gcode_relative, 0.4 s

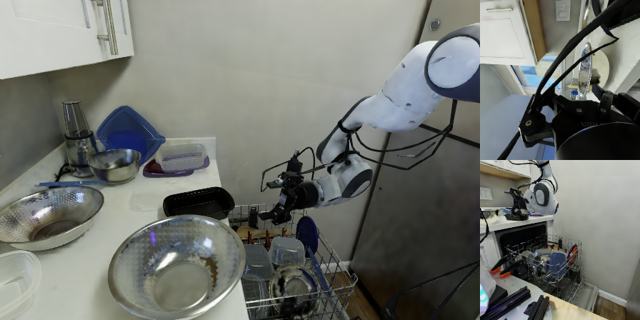R 383 307 156, -25 96 15, -1 15 -99, 88. Camera -110 522 516, 87 -26 -42, -27 -96 4

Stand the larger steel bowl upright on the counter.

G91 G1 X0.3 Y0.5 Z2.0 A0.1 B0.0 C0.2 S87.6
